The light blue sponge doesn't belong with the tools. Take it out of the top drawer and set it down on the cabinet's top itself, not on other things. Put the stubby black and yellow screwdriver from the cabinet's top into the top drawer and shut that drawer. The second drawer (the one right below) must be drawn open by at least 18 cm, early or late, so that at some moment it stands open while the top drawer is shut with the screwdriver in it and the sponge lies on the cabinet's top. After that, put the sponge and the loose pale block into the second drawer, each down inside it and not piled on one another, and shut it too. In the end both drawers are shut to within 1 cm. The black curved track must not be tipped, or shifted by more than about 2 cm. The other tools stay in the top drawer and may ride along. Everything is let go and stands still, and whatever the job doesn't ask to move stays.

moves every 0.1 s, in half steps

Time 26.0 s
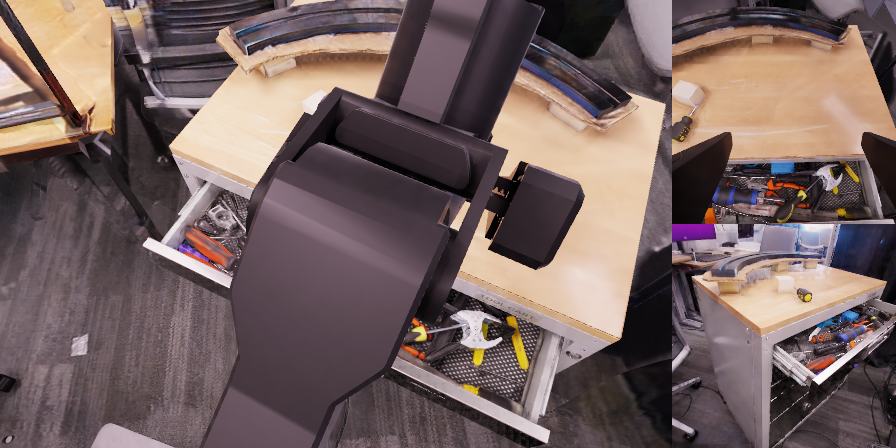C559 R523580312536567565588499452086

R490526498492500503500
R480552497486500508500
R464588493475498514500
R457610490469498518500
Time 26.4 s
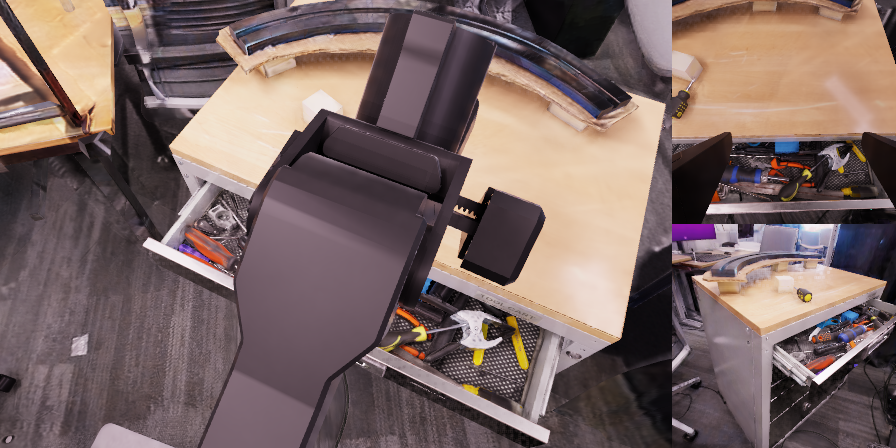C559 R518593311531577556588498453086

R451622488465498519494
R451622488465498519494
R451622488466498517495
R451622488466498517500
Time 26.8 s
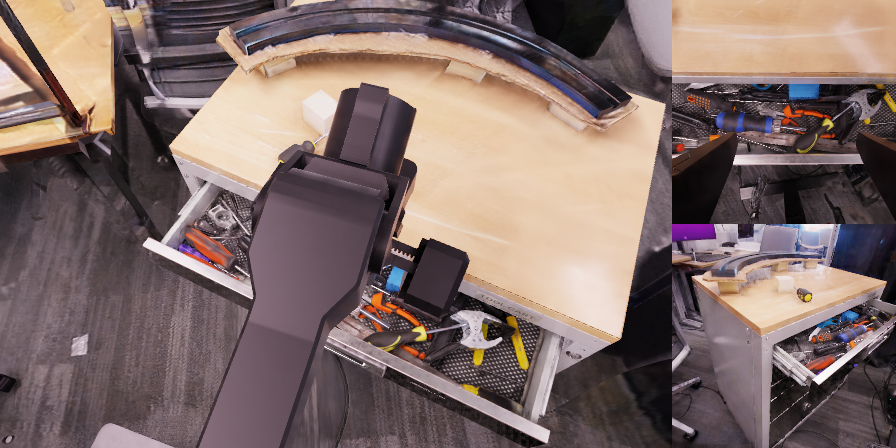C559 R508617307520591535589498455078

R452624490466498517500
R454624491468498518500
R462628494475500516500
R471626498480500514500
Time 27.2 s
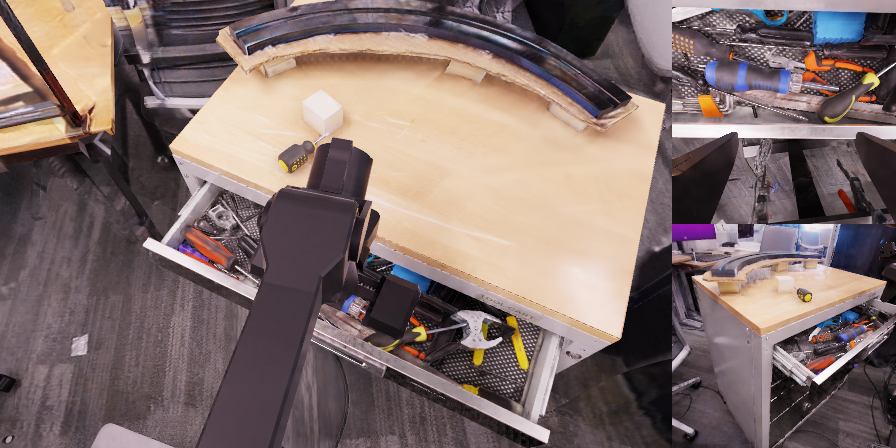C559 R500642305510598515590498456077

R485618501486500508500
R494610504494500504500
R499586504
R499562502
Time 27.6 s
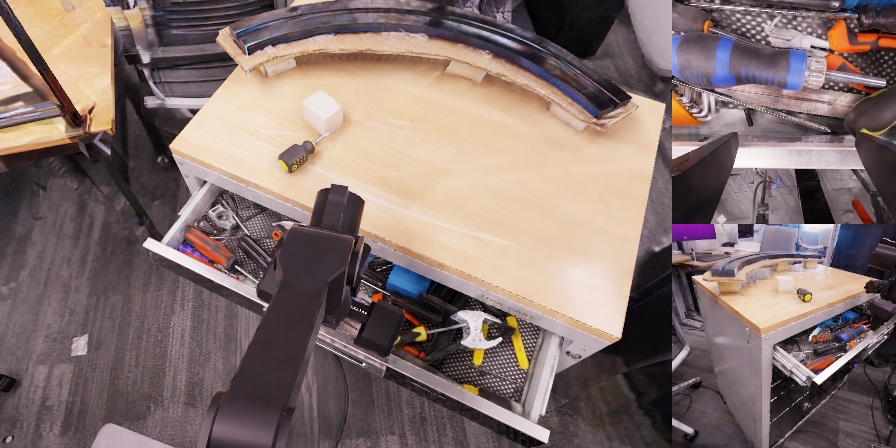C559 R498662305507599511590499456077

R499528502
R500500500500500500500
R500500500500500500500
R505502510506502500500
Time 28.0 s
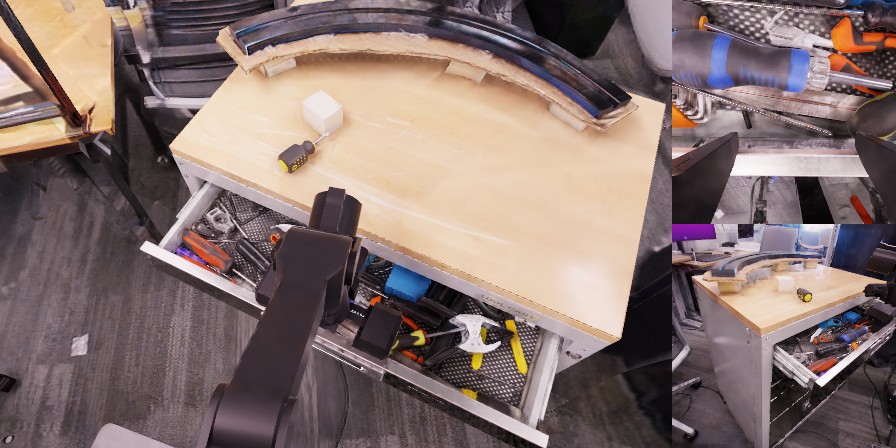C559 R498663304507599509590498457077

R502500505
R500496504
hold
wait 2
R498500495
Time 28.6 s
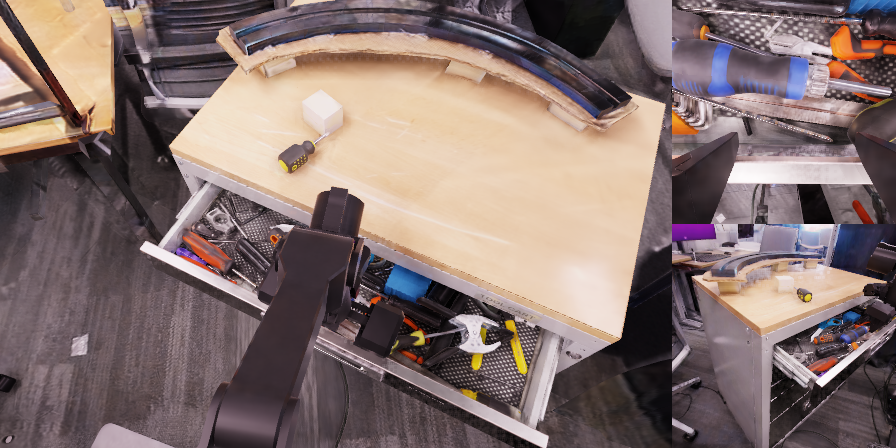C559 R498663305507599510590498456077

R495500490
R492502486
R490500486
R487502478
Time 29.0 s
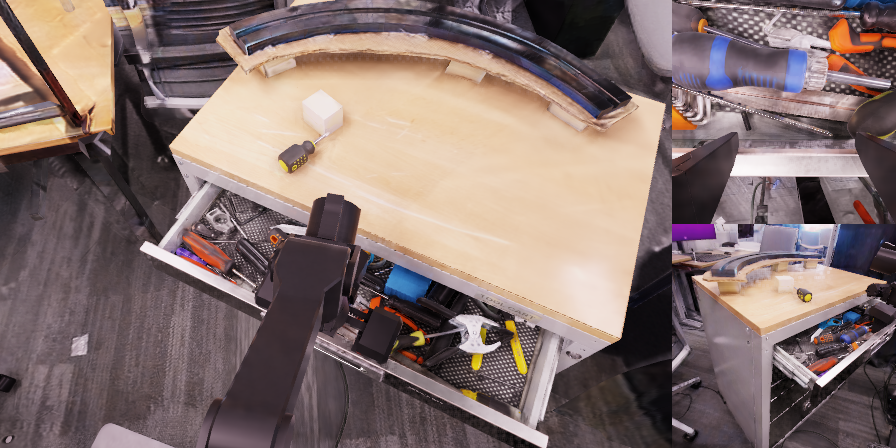C559 R498663303508599512590498456077

R485504471
R479504460500500500500
R477506455
R471506446
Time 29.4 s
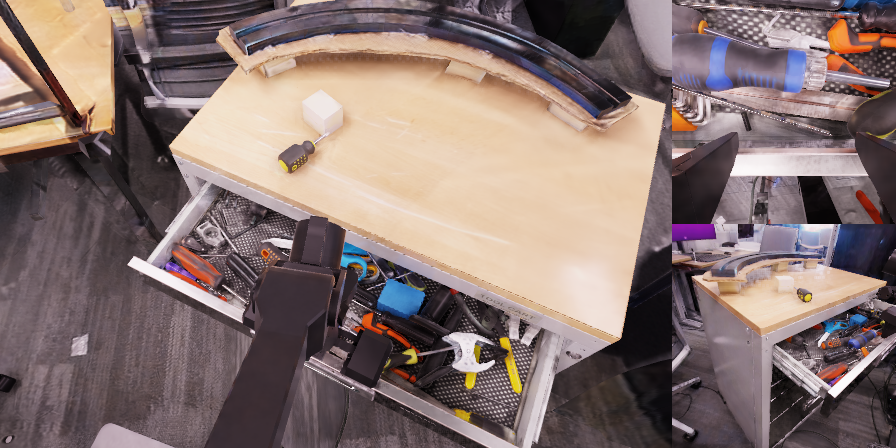C559 R494663296509599513589498455077

R467506440
R472506444500498500500
R474506451
R479506464
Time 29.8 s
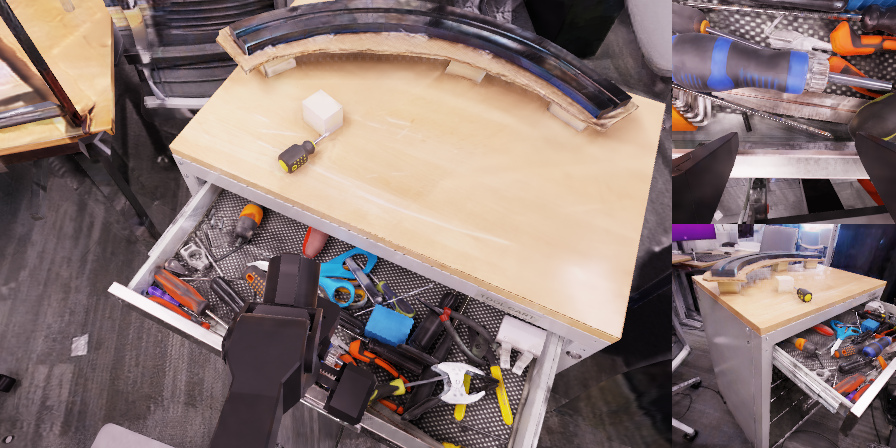C559 R488664286509599513590498456077

R487504473
R493502485
R498500495
hold
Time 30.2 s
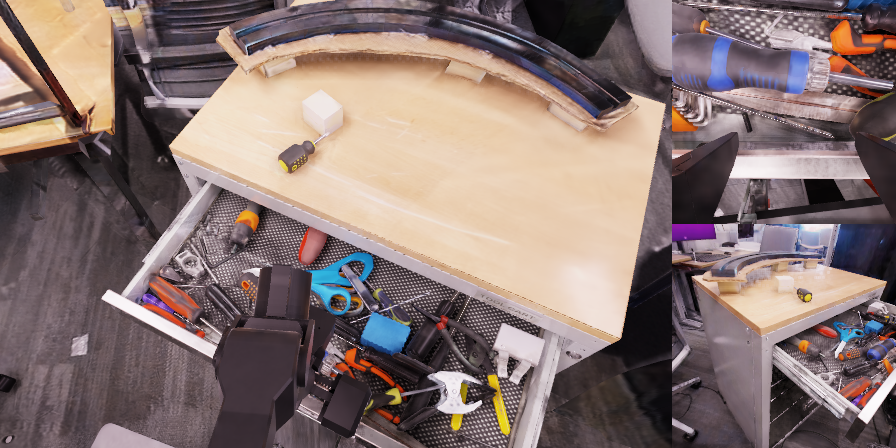C559 R487664283508599513590498456077

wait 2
R502480505
R506460511
R536456529505500498500
R566462540508502497500
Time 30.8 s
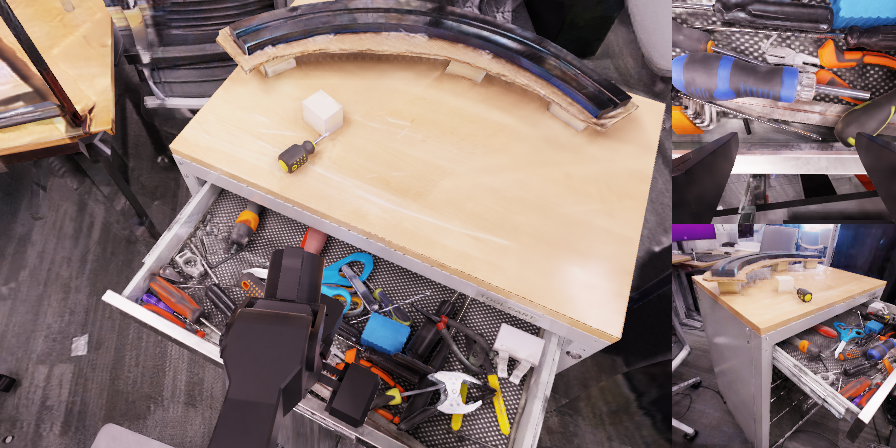C559 R492658286509599513590498456077

R589482547510502495500
R597496550513500494500
R599506548511500494500
R596504547511500494500
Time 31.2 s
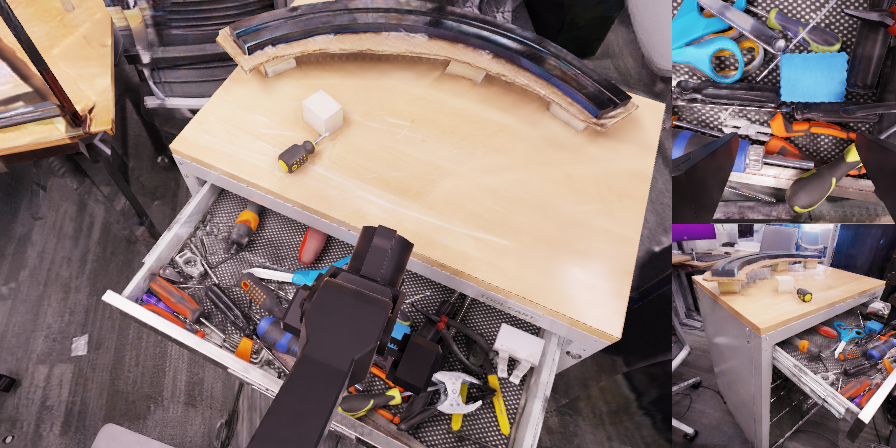C559 R510657296511597520589499455077

R574502537508500495500
R557500526508500497500
R528500515
R511500506
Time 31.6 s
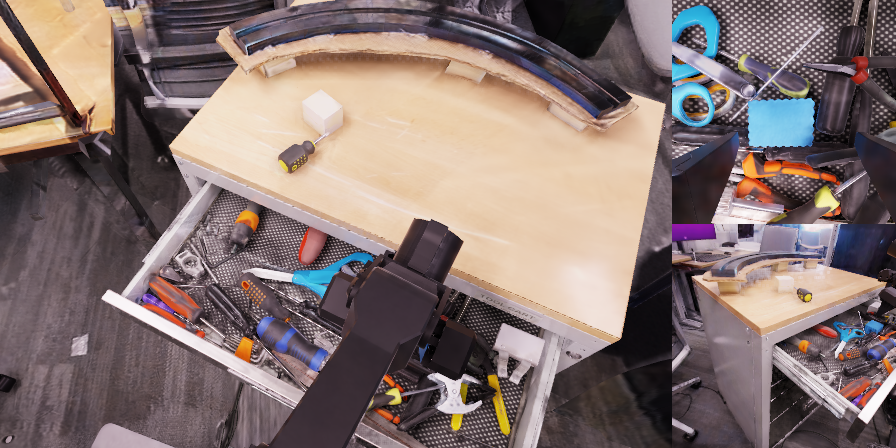C559 R519658300513596524589500455077

hold
hold
hold
R490518509
R480538518500498500500
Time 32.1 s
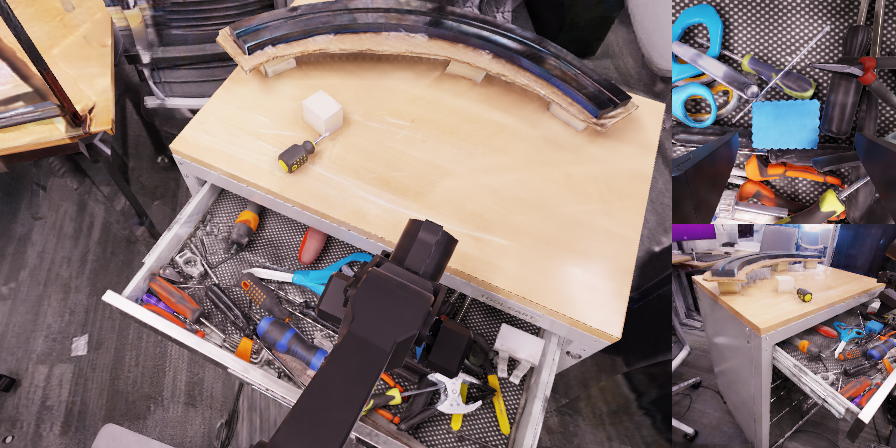C559 R518660302512596525590500456077

R485544518
R498538512
R503534510
R505532510
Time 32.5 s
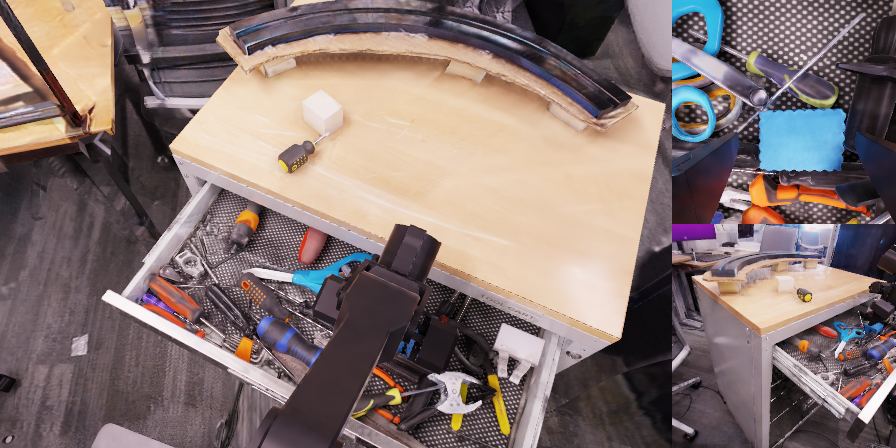C559 R517668304512596524590500456077

R505530510
R505530510
R502518505
R501506503
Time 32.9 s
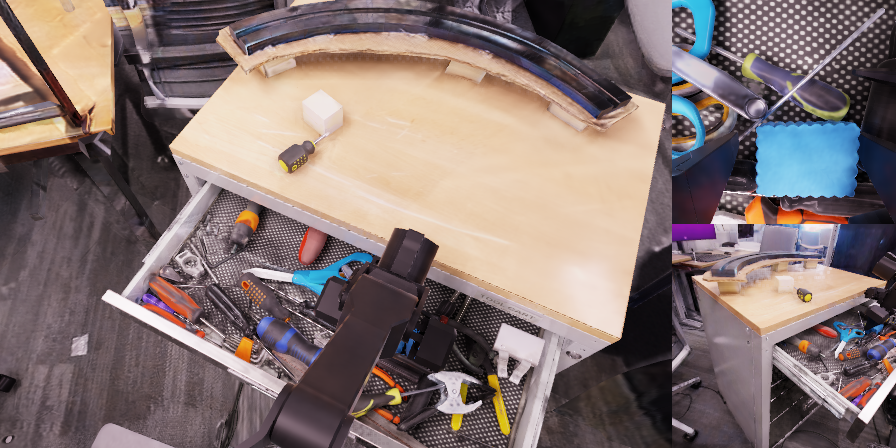C559 R517672306512596525590500456077

hold
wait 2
R501500498500500500494
R500500500500498500494
R500500500500498500489
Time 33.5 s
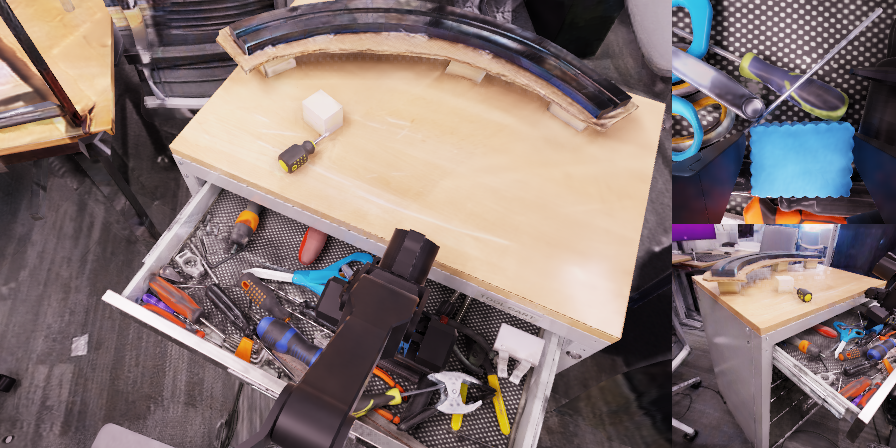C559 R518672305512596524590500456068

R498500499500500500489
R500498500500500500494
R500500500500500500489
R502500501500500500489
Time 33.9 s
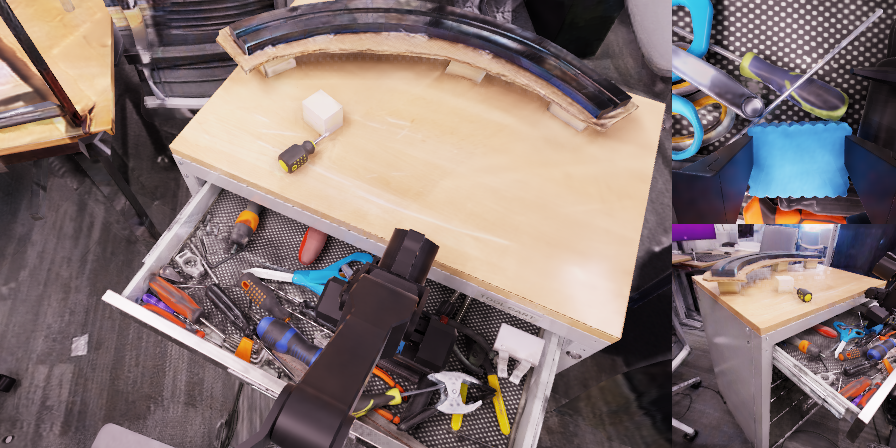C559 R518672305512596524590499457053

R500500500500500500490
R500476500500500500489
R499454497500500500494
R500418500500500500489
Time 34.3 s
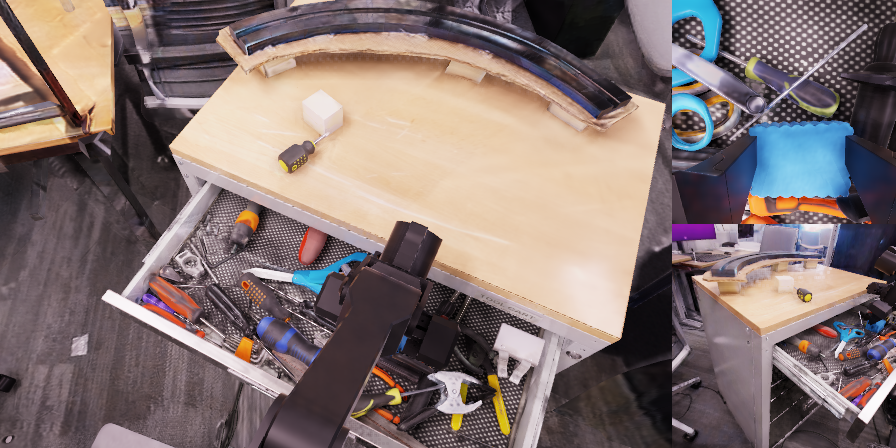C559 R518666305512596524590499456050

R502396505500500500494
R506382511500502500494
R508382514500500500494
R519396539500500500505
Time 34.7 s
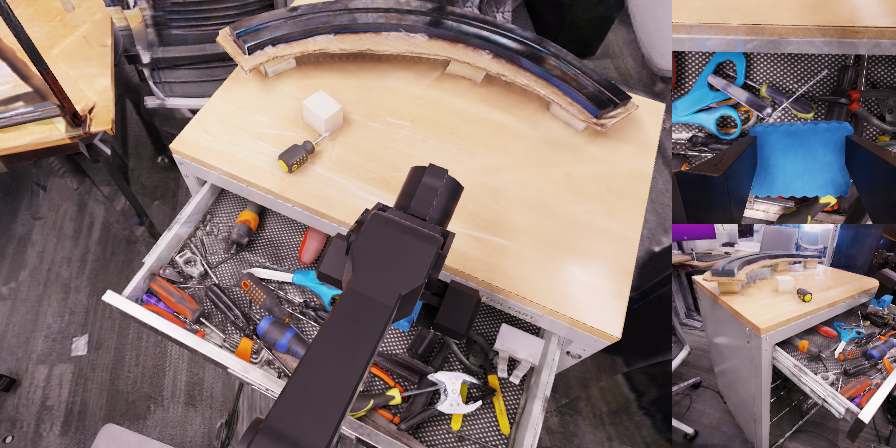C559 R520643309512596524590499456049

R532410561
R544446587
R552476599
R552504599
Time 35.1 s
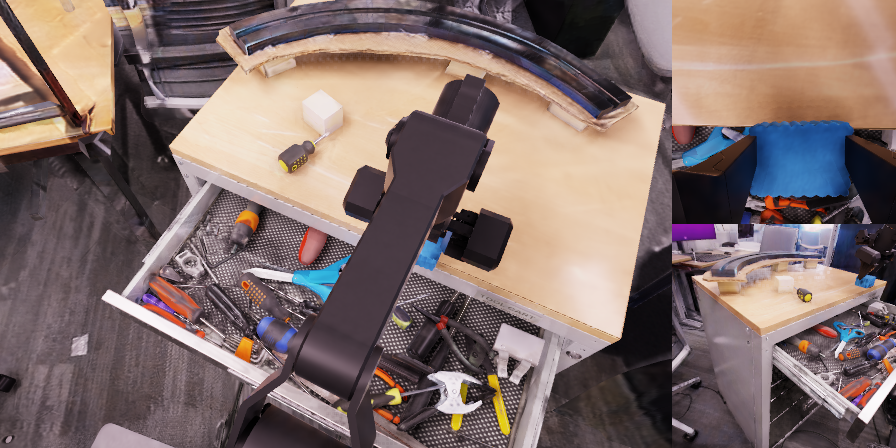C559 R529635327512596524590499456050

R548518593
R531536559
R516546530
R507532509
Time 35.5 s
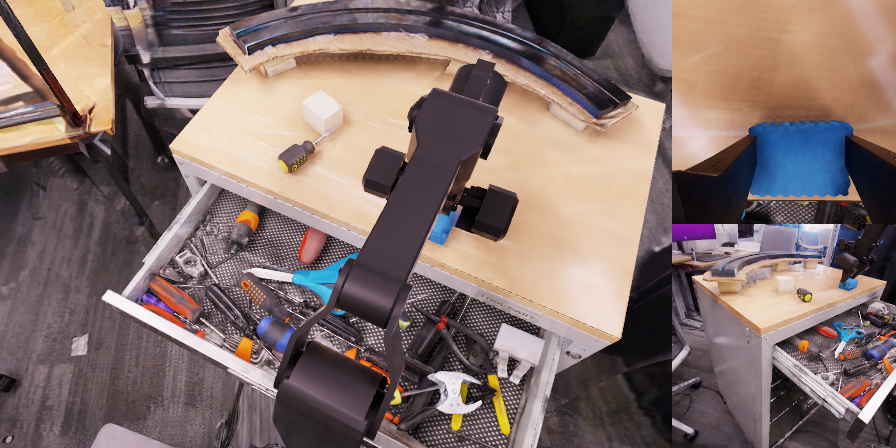C559 R534642337512596524590499456050

R501510503
hold
hold
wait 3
R500502500500500500525
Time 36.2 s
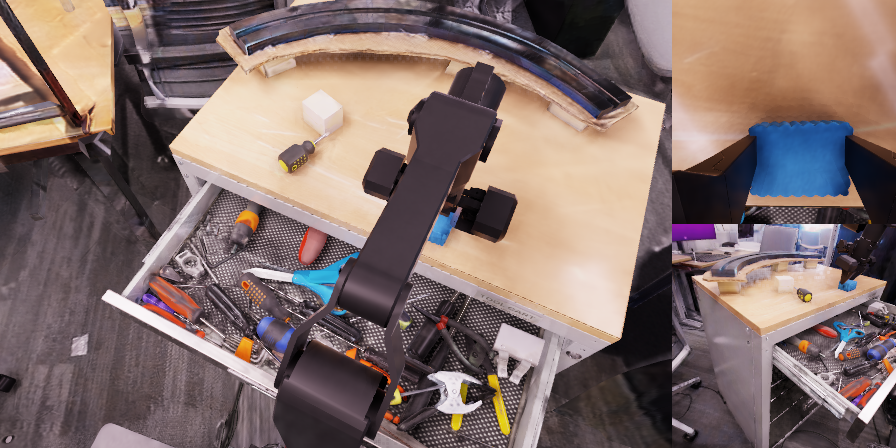C559 R534642338512596524590499456055

R499500502500500500525
R500500500500500500515
hold
R494474493
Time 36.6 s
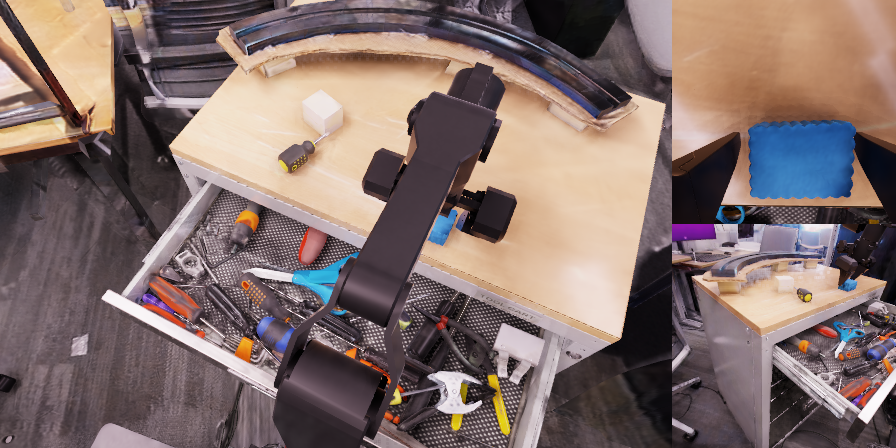C559 R534642338512596524590499456075

R488446487
R445446505508508497491
R405462524513516494491
R381480542518520492492
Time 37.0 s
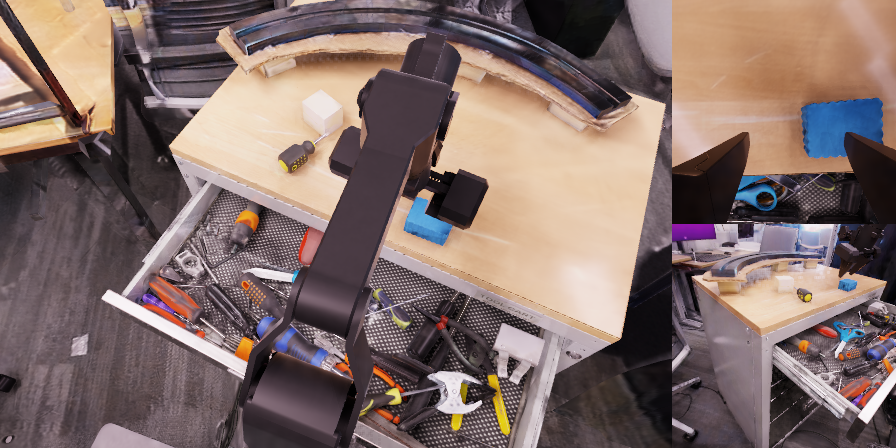C559 R520633340517594528587499451063

R378490546520520493500
R380498551517520494490
R381498555517520494500
R384498558517518494490
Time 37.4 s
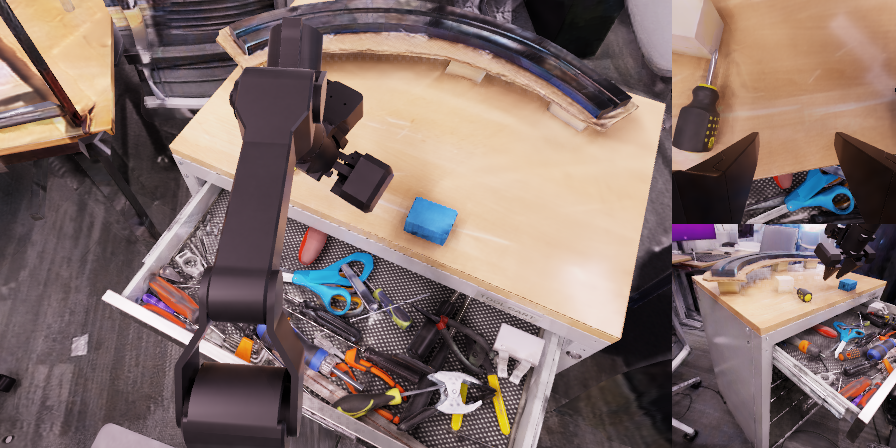C559 R496632350527589537579501439050

R387502560517516494500
R413502548512514496494
R435502537510510497500
R469502518505506498500
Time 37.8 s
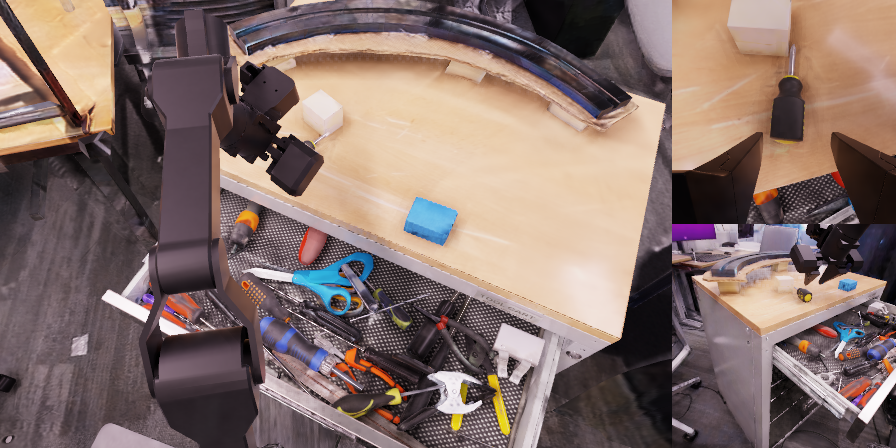C559 R480633359534585541574503433045

R492502505
hold
hold
hold
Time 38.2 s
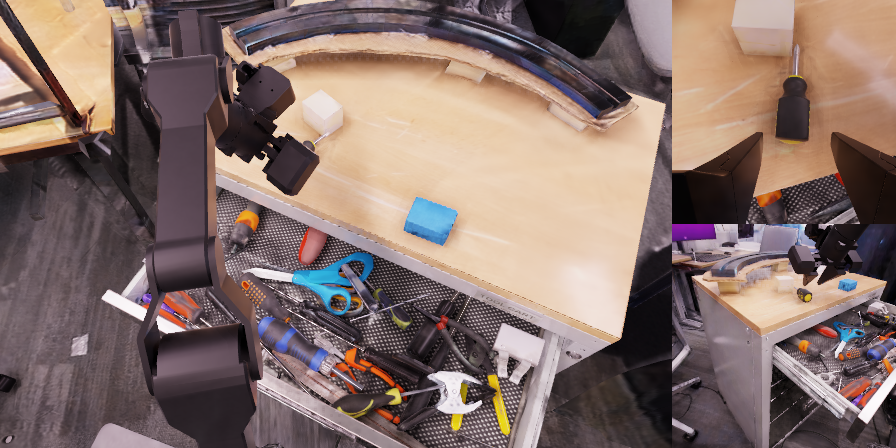C559 R480633359535584541574503432045

hold
R506520511497498503500
R514540520493496506500
R516544521494496504500
R513538518
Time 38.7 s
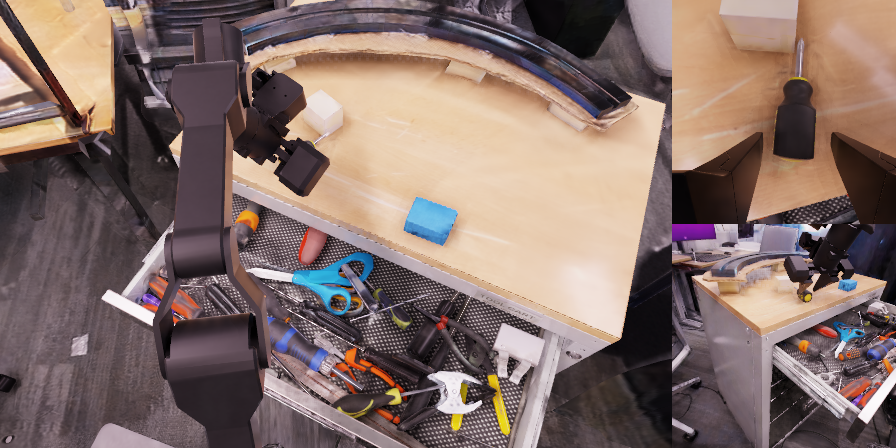C559 R482640362532586539575503434045

R511534517
R511532517
R507518509
R501506503
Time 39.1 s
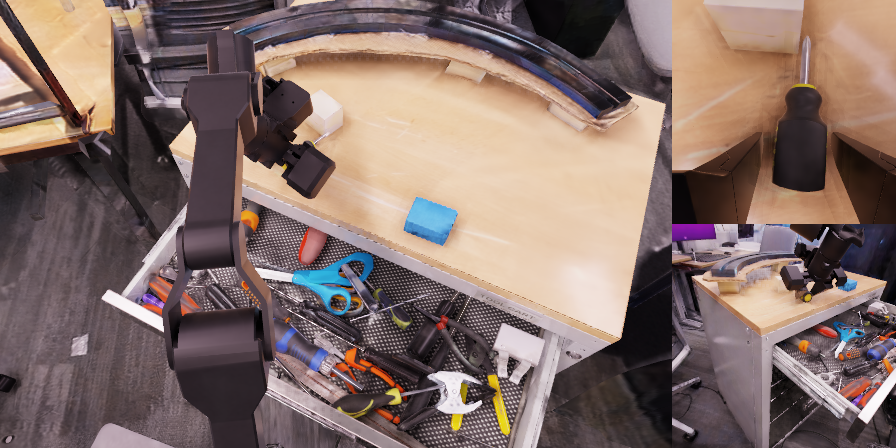C559 R484645365532586539575502434045

hold
hold
hold
hold
hold
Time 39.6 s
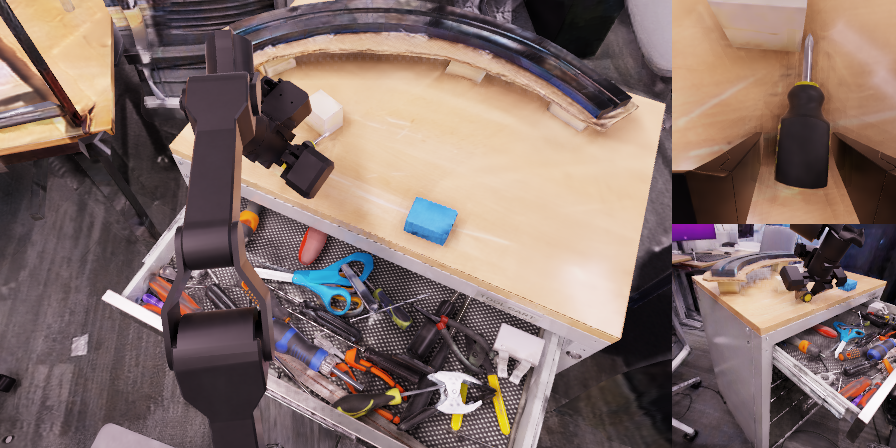C559 R483645365532586539575502434045

R503500499500500500460
R500500500500500500460
R500500500500500500470
R500500500502500501474
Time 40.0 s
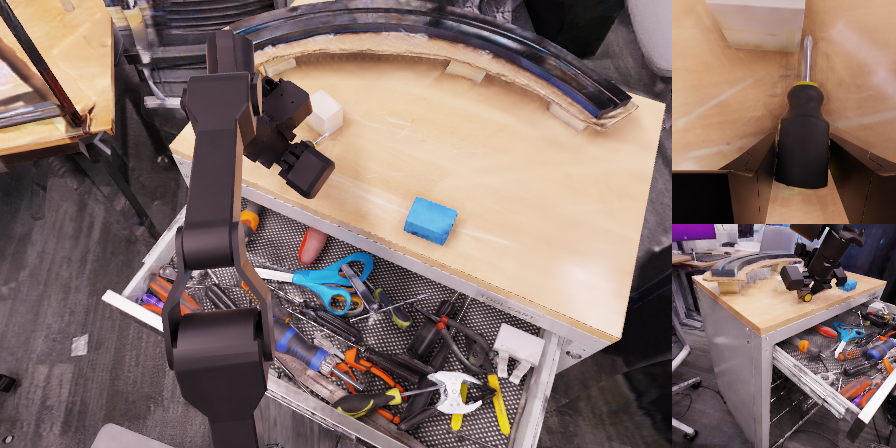C559 R484645365532586539575503434027

R503500499500500500474
R500500500500500500474
R495478492
R489456479
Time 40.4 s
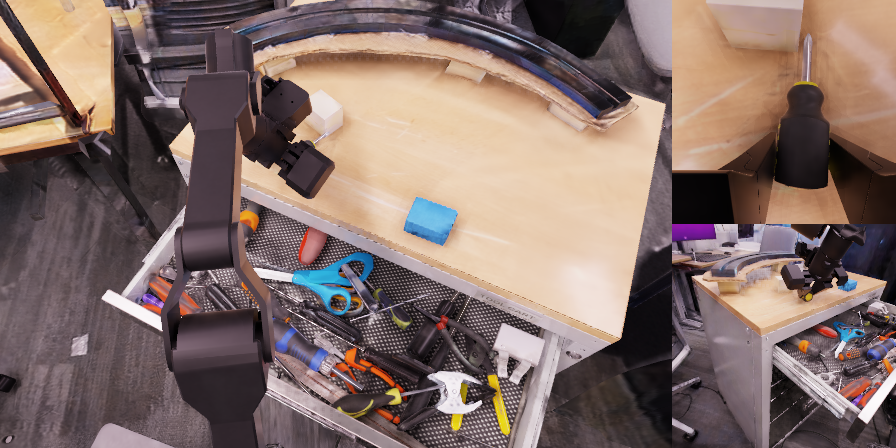C559 R483643364532587539575502434027

R509454443496494499490
R531466413494490498490
R552488396491486496490
R556500391489486496490
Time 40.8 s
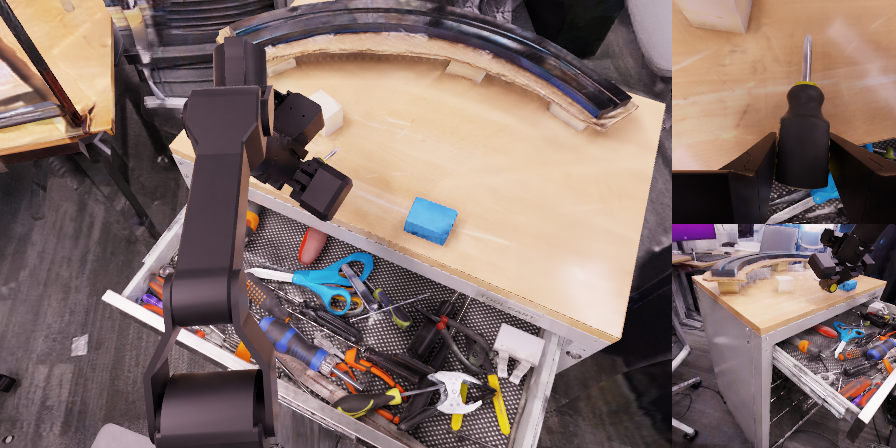C559 R490636346530588537579499439027

R559504390489484496490
R561504391489484496490
R559504390489484496490
R559504390489486496490
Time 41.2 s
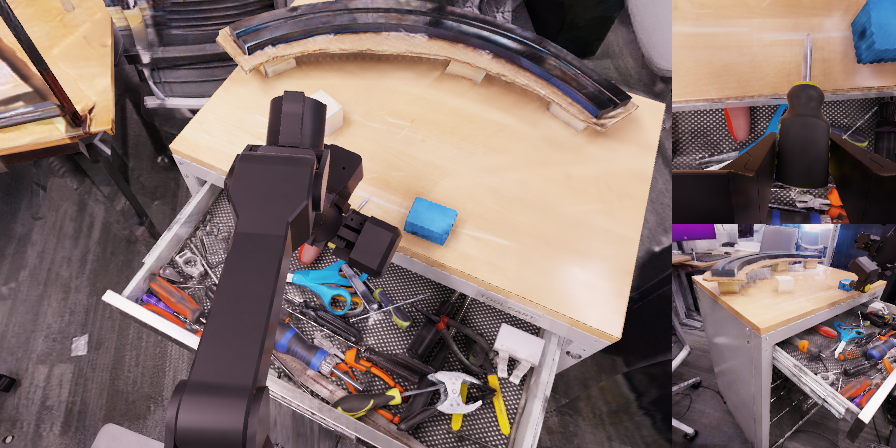C559 R502636324528590533586493449027

R558512392491484496490
R560520394491484496490
R550560420491486496490
R540592447493490495490
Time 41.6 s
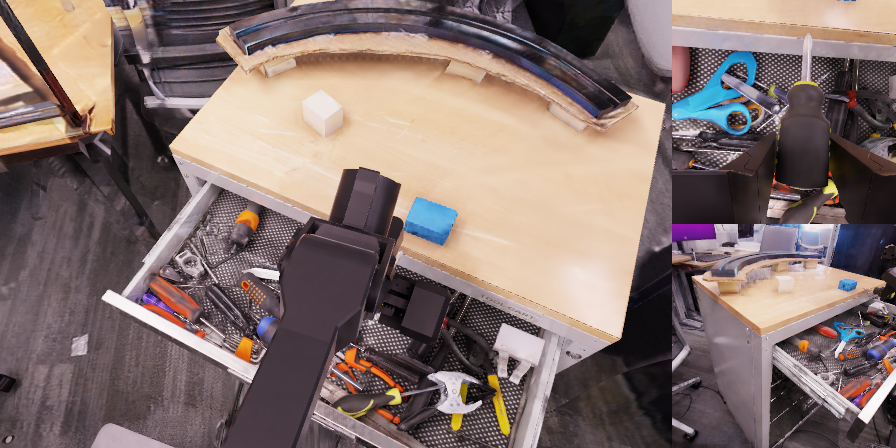C559 R513644306526592530590488458027

R526614478494492498490
R519616494498494499490
R514596503
R511576504
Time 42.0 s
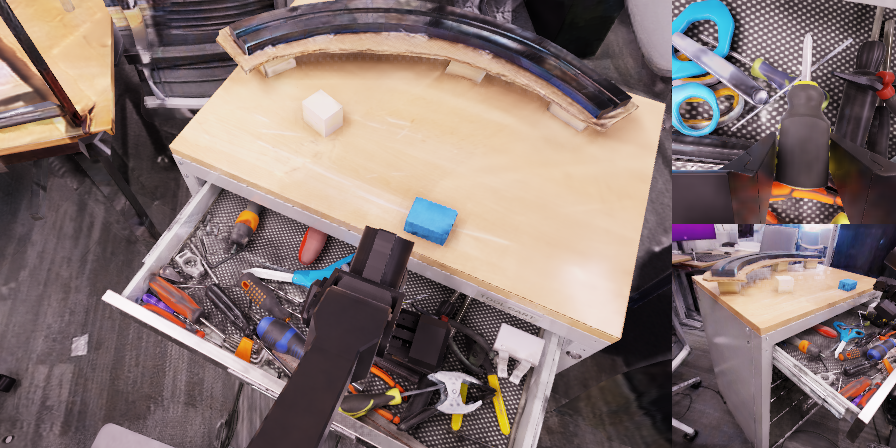C559 R516665304525592530591488461027

R509556504
R507546505
R504526501
R502508501
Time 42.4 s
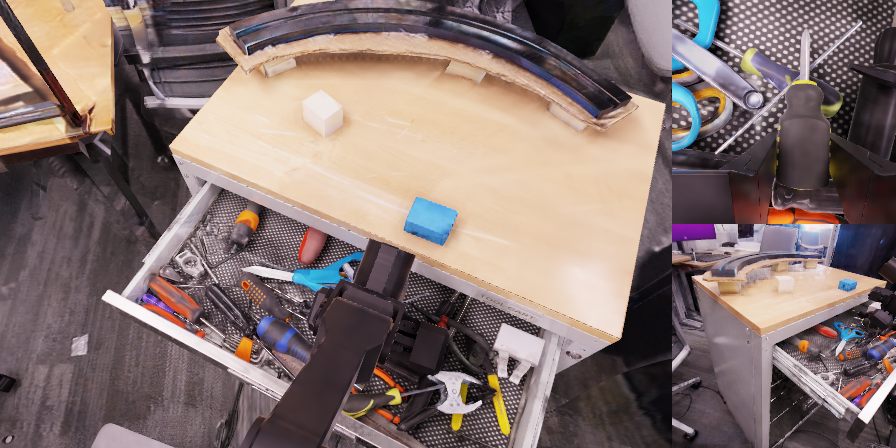C559 R518672305525592530591488461027

hold
hold
hold
hold
R500500500498500499516
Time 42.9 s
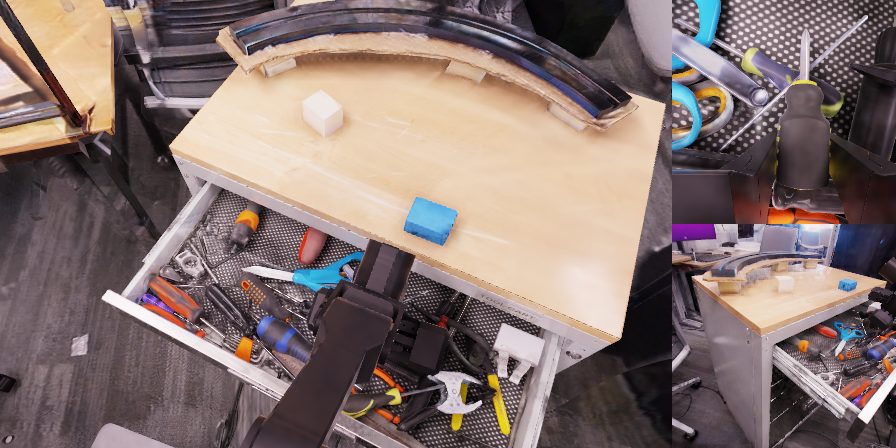C559 R518672305525592530591488461027

R501500498498500499516
R498500499500500500516
hold
R497478497
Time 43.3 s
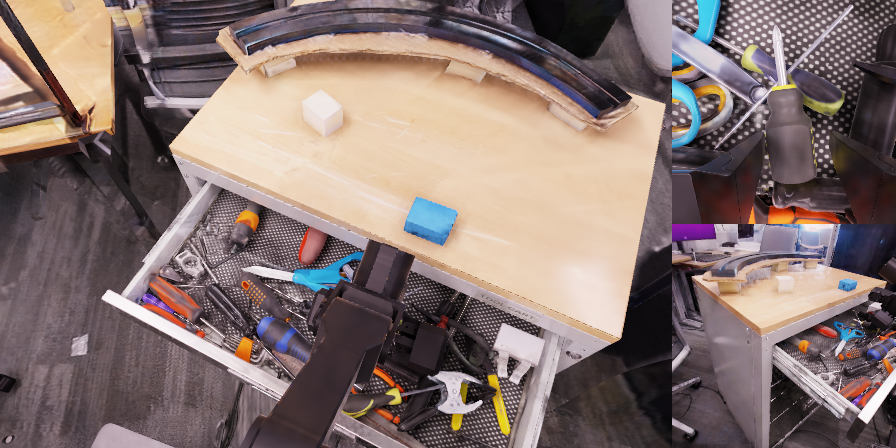C559 R517671304525592529591487461043

R493456491
R479430477
R467418462499500502500
R448444435502502507500
